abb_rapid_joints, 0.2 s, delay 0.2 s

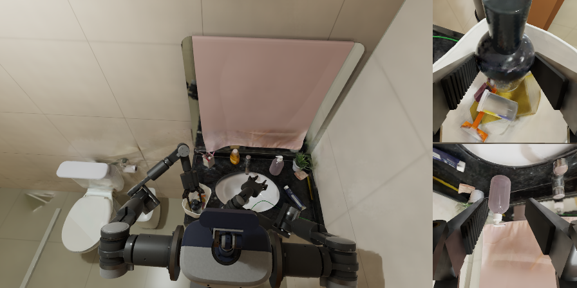R joints -63 103 25 -105 141 -126 67, 452 -189 190, 65 -41 -64, 49 87 -6, 43. L joints -128 -83 138 -86 -79 116 91, 316 167 107, -65 -24 -72, -35 94 0, 57. Camera -152 24 1383, 57 3 -82, 6 -100 0
T_ROB_R: MoveAbsJ [-62.9,102.7,24.7,-104.5,140.5,-126.4,66.8], vmax, fine, tool0;
T_ROB_R: g_MoveTo 43.5;
T_ROB_L: MoveAbsJ [-128.3,-83.5,137.6,-86.4,-79.3,116.5,91.4], vmax, fine, tool0;
T_ROB_L: g_MoveTo 57.1;

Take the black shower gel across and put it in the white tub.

T_ROB_R: MoveAbsJ [-62.7,102.6,24.5,-104.6,140.8,-126.6,67.0], vmax, fine, tool0;
T_ROB_R: g_MoveTo 44.0;
T_ROB_L: g_MoveTo 21.3;
